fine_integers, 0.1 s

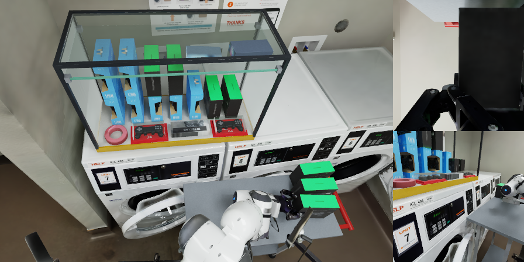R 357 -603 -81, -5 -98 -22, 100 -4 -4, 60. Camera 4 -12 1028, 58 -8 -81, -5 -100 7
35724,-60341,-8146,13877,13722,-11539,5966

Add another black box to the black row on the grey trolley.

36557,-62797,-8001,13747,13317,-11345,1979
